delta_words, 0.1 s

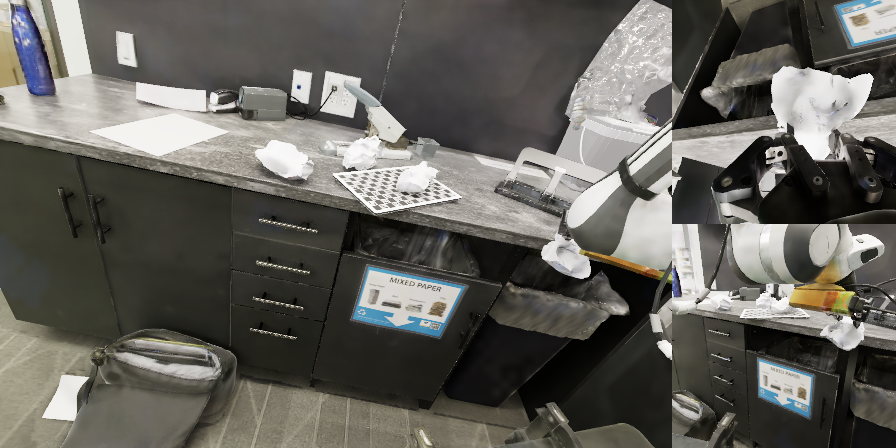R 578 308 571, 25 77 59, -92 1 39, 41. Camera 358, 9 52 85, 98 -18 0

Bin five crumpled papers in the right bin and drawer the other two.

R right 50 down 63 near 24 tipaway 2 cw 3 tipright 2 close 37
